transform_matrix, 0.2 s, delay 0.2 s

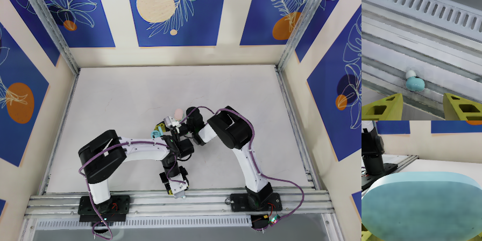R 261 96 85, -33 94 -3, 94 33 -2, 58. L 47 7 35, -54 -21 -81, -37 93 0, 35. Camera -179 -9 961, 52 0 -86, -2 -100 -1
right matrix: 0.006 0.943 -0.332 0.261 0.037 0.332 0.943 0.096 0.999 -0.018 -0.033 0.085; gripper: 0.058
left matrix: -0.757 -0.370 -0.539 0.047 -0.303 0.929 -0.213 0.007 0.580 0.003 -0.815 0.035; gripper: 0.035

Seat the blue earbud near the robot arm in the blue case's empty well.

right matrix: 0.006 0.941 -0.337 0.259 0.038 0.337 0.941 0.098 0.999 -0.019 -0.033 0.086; gripper: 0.018
left matrix: -0.747 -0.404 -0.528 0.040 -0.332 0.915 -0.231 -0.003 0.576 0.003 -0.817 0.024; gripper: 0.031
